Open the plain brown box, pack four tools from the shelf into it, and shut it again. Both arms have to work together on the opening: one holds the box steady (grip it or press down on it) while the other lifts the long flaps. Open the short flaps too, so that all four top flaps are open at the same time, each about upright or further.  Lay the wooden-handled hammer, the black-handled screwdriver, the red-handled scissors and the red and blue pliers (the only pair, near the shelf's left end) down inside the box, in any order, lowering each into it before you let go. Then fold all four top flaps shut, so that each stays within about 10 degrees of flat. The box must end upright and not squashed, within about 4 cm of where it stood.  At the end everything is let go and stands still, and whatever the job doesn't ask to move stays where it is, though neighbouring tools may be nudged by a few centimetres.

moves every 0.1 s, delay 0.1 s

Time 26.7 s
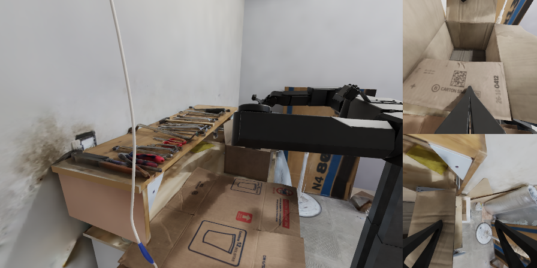C519 R589571569455572552537462585099e687526531 L568588473523558578596501471000e534525370

L501525488495501501500
R496488487502489496500 L498514481495501501500
R492475474505478492500 L495502474495500501500
R488460472508474494500 L495493468498502503500
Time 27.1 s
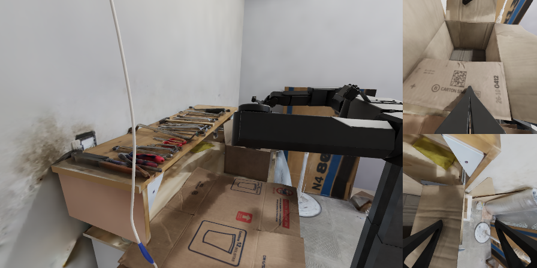C519 R589572565456576547524460588099e688526531 L567588472523559577596501471000e534524369

R484451470509473496500 L498486468503503505500
R486455470509473495500 L506486473510507512514
R484456470508473495500 L515488475515511520509
R481460470508473497500 L524498472516513521513
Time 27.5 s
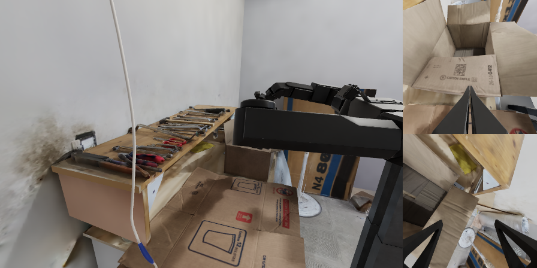C519 R587559552449579535483452586099e689525530 L567583463520556580593515467005e533521360

R479463472509474498500 L528499471518515523506
R483473475509474499500 L529501471518515523512
R482476475509473500500 L530502470518515522509e496525479
R483484478510474502500 L530504470518514521513e495534476
